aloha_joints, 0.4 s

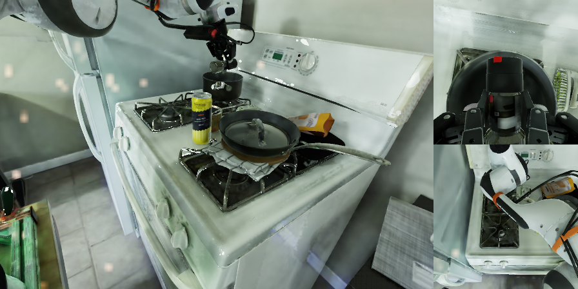R joints 19 46 8 -52 -18 119 23, 802 307 166, 40 -1 -91, 9 -99 5, 41. Camera 231 -365 341, 53 66 -53, 79 -61 4
[0.336, 0.809, 0.137, -0.906, -0.319, 2.080, 0.405, 0.46]

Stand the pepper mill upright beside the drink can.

[0.340, 0.786, 0.143, -0.917, -0.316, 2.030, 0.404, 0.01]
